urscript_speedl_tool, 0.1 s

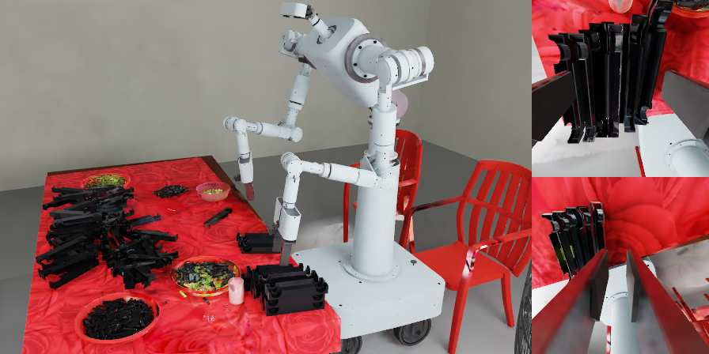R -64 782 1908, 12 99 2, -1 -1 100, 17. L 48 804 1453, -14 99 -3, -22 0 98, 88. Camera 964, 0 34 94, 100 0 0

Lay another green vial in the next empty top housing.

speedl(in_tool([-0.001, 0.056, -0.048, 0.03, -0.11, -0.03]), a=5) # right
rq_move(209) # right
speedl(in_tool([0.000, 0.000, 0.000, 0.00, 0.00, 0.00]), a=5) # left
rq_move(2) # left
